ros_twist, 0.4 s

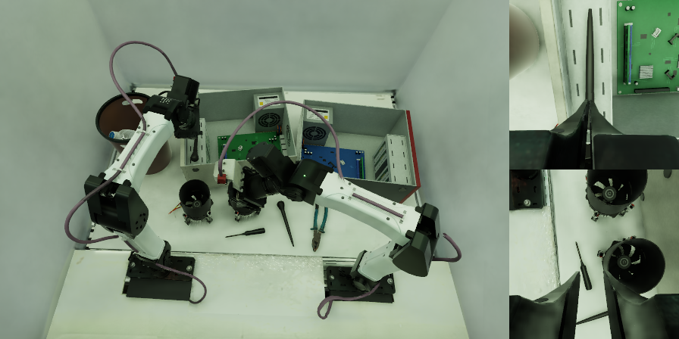R 147 67 242, 3 73 -68, 100 -2 2, 25. L 368 235 218, 52 5 -85, 12 -99 1, 0. Camera -170 11 990, 48 3 -88, 6 -100 0

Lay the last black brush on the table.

right_twist: {linear: {x: 0.025, y: -0.084, z: 0.011}, angular: {x: -0.06, y: -0.02, z: -0.31}}
right_gripper: {position: 0.026}
left_twist: {linear: {x: -0.001, y: -0.001, z: 0.007}, angular: {x: 0.00, y: 0.01, z: 0.00}}
left_gripper: {position: 0.000}
